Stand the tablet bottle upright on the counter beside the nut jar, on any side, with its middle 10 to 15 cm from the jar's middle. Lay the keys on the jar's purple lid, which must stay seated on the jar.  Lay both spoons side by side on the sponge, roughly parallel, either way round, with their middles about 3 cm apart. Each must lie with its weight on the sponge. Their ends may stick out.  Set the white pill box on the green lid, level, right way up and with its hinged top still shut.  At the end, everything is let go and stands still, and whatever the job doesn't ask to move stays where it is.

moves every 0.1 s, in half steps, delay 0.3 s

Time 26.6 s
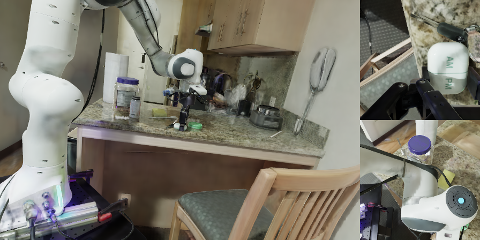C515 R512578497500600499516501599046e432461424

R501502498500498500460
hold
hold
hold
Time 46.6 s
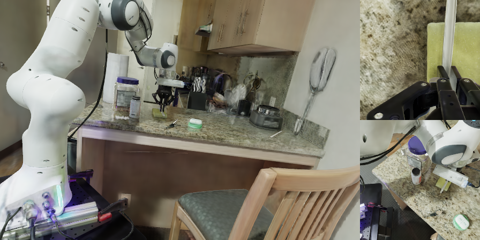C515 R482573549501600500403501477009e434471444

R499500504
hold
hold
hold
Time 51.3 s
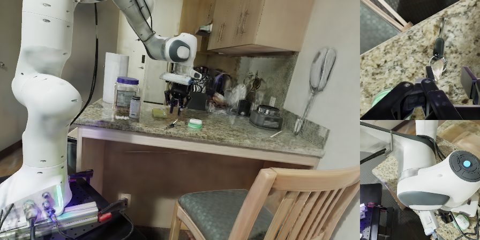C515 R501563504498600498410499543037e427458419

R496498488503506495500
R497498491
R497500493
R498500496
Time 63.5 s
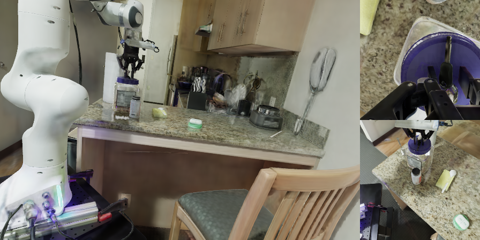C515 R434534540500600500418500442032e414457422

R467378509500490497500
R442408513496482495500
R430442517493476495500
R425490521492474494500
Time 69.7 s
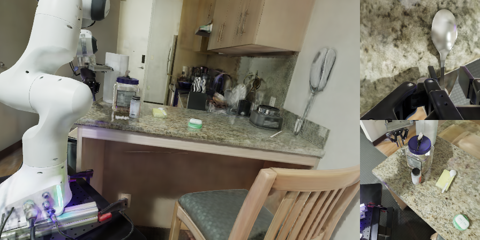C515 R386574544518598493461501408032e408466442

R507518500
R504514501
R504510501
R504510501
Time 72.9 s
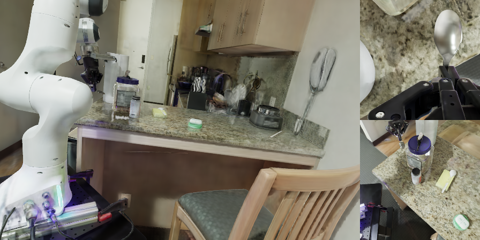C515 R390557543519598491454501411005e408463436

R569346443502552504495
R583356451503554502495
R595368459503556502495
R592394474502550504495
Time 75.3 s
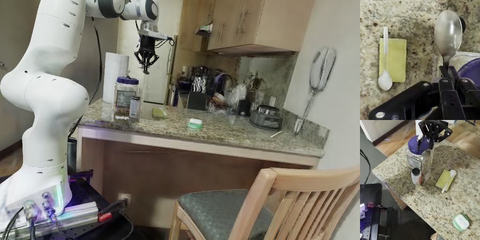C515 R457526539506597478404500473005e423465439

R543548525
R548556526506500499495
R542542520506498499495
R540548516506498499495
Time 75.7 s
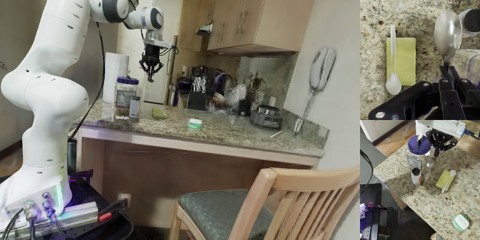C515 R462534542505597478403500476005e425468442

R540554513506498499495
R542564513506498499495
R535548510
R531554507
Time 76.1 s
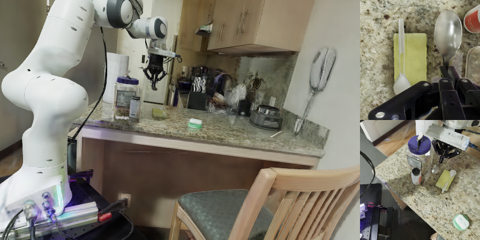C515 R468544545505597478403499477005e428471446

R528556505504496498495
R525560503504496498495
R522554500504496498495
R517544500504496498495
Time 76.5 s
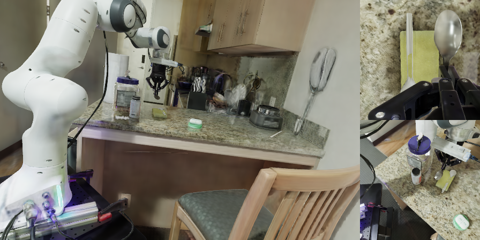C515 R472555546504598478403499477005e430473448

R514532498506496499495
R511522498506496499495
R509514497506496499495
R509510497506496499495
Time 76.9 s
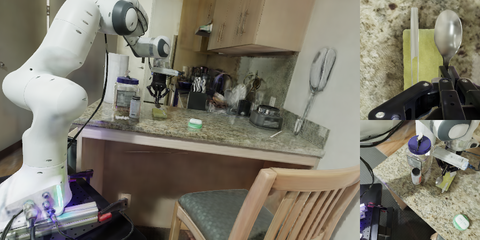C515 R475566546504597478403499477005e432475450

R508506499506496499495
R508506499504498498495
R508504499
R510506500
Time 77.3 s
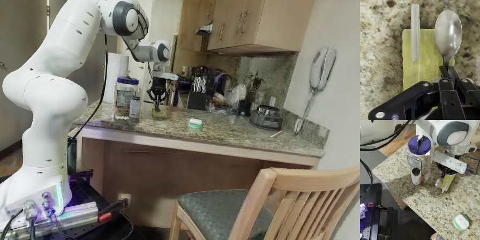C515 R475571546504597478403499477005e432475451

R509500501506498499495
R509496501507498497495
R509490501507498497495
R507488500
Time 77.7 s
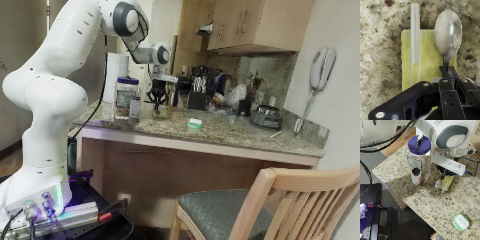C515 R475573545504597478403499477005e432476451

R507486500
R507484500
R505484496
R502486494
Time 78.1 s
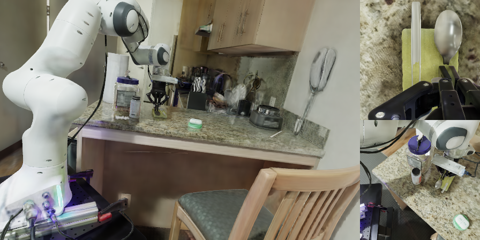C515 R475574546505598479403499477005e432476451

R497488493
R496492495
R497496498
R497500500
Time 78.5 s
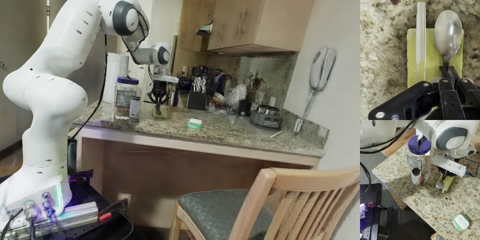C515 R476573546506598481403501476005e432475450

hold
R500504503
hold
hold
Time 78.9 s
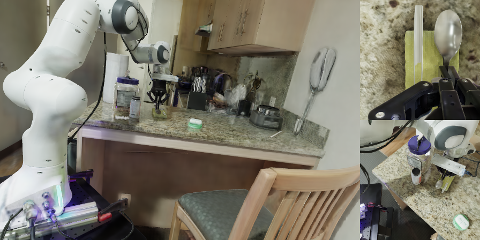C515 R476572545506598481403501476005e432474449

hold
hold
hold
hold
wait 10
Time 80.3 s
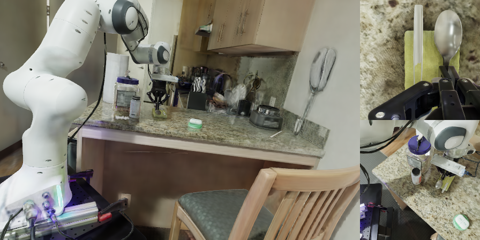C515 R476572545506598481403501476005e432474449

hold
hold
hold
hold
R503498500
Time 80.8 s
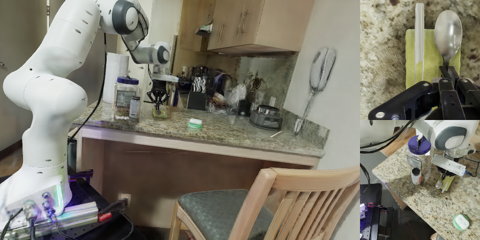C515 R476572546506598481403501476005e432474449

R504498501
R504498501497500500516
R503500500497500500516
R502500497497500500515
R502500494497500500506
R500498493
R500498493
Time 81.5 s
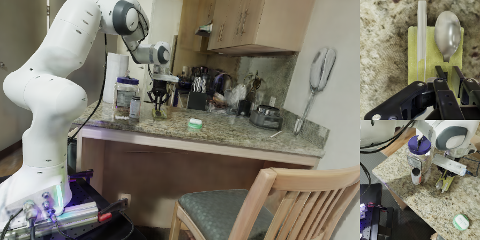C515 R477572547506598482403501476021e432475450

R501498496
hold
hold
hold
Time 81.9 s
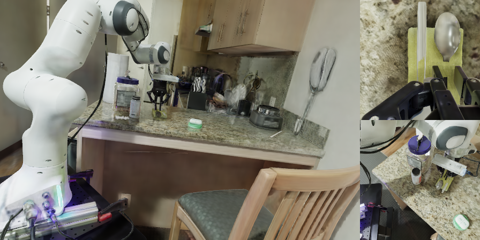C515 R476572546506598481403501476021e432475450

hold
R499478504
R499456509
R496418512500500500526
R494390515500500500526
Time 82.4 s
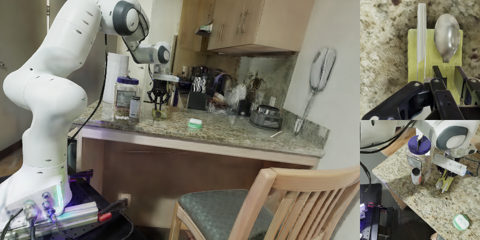C515 R477572546506598480403501476021e432475450

R491380513502500501540
R490380510502500501540
R488416506502500501540
R488452504502500501538
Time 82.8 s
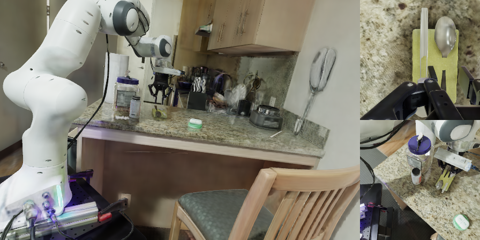C515 R478559547506598479403501476041e432475450

R486482502502498501529
R486498502502498501521
R487500501500500503512
R487500501
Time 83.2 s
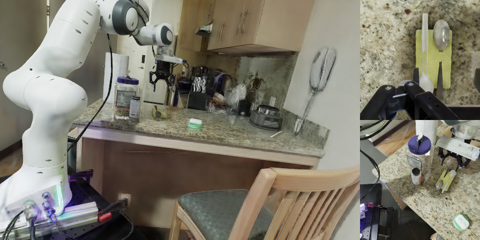C515 R478549548506598480403501476071e432474449

R487500501
R490500500
R493500500
R496500499
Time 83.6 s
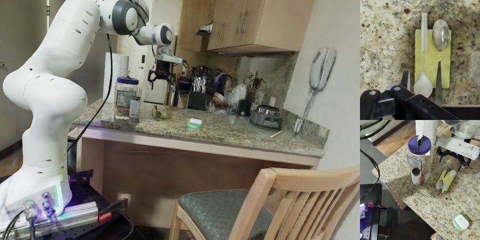C515 R477549548506598480403501475087e432474449

hold
hold
hold
hold
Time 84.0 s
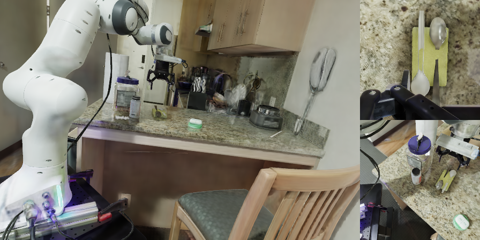C515 R476549548505598480403500475087e431474450

hold
hold
hold
hold
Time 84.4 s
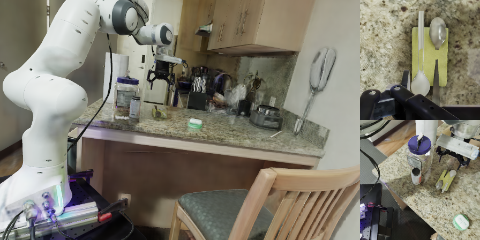C515 R476549548505598480403500476087e432474450

hold
hold
hold
hold
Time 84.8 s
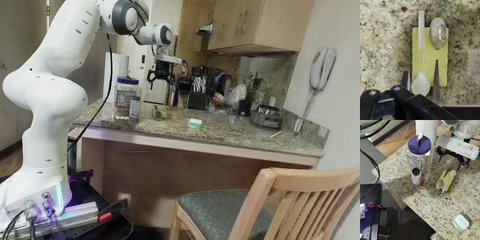C515 R476549548505598480403500476087e432474450

hold
hold
hold
hold
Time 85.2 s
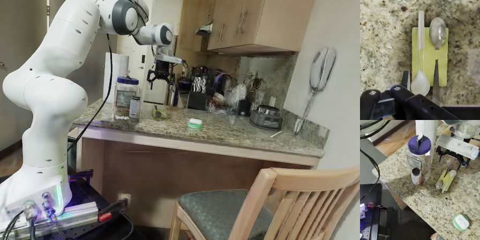C515 R476549548505598480403500476087e431474450

hold
hold
hold
hold
